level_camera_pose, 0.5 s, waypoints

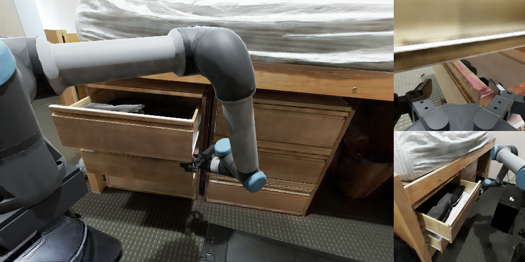R -23 590 759, -81 26 53, 55 1 84, 85. Camera -128, 2 49 87, 100 -4 0
R494648440419526553555501584085

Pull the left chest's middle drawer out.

R493647431419526553555501584085
